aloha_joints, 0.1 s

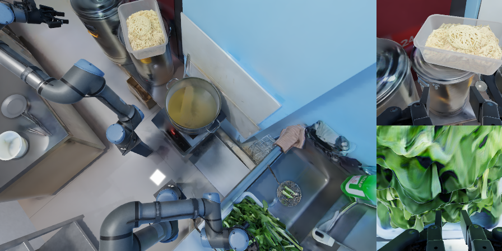R joints -127 -70 -128 -59 82 51, 205 -616 367, 10 -25 -96, -100 -1 -10, 24. L joints 14 -109 -51 -138 41 124, 199 826 656, 81 -11 -58, -14 -99 0, 50. Camera 182 -223 1510, 16 19 -97, 77 -64 0
[0.248, -1.899, -0.887, -2.413, 0.711, 2.167, 0.57, -2.217, -1.218, -2.226, -1.035, 1.433, 0.896, 0.28]

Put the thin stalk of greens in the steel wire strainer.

[0.248, -1.899, -0.887, -2.413, 0.711, 2.167, 0.57, -2.351, -1.157, -2.314, -0.977, 1.448, 0.781, 0.28]
